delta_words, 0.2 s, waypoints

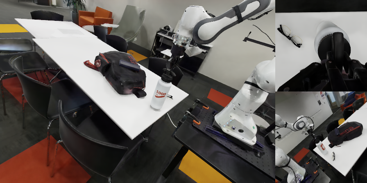R 278 327 740, 3 100 0, -69 2 -73, 17. Camera 624, 14 57 81, 97 -23 0

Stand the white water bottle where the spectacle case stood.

R left 3 down 7 away 6 ccw 1 tipleft 1 close 17
